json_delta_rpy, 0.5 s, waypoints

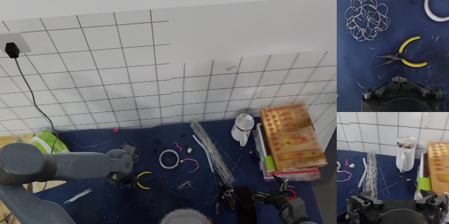R 306 -337 127, 80 21 -56, 26 -97 0, 103. L 340 185 54, 0 0 -100, -39 -92 0, 2. Camera 6 21 1287, 48 -2 -88, -8 -100 -2

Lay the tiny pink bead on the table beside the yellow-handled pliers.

{"left": {"position": {"x": -34.8, "y": 31.8, "z": -13.0}, "rotation": {"roll": -0.1, "pitch": -0.1, "yaw": 0.1}, "grip": 0.00}}
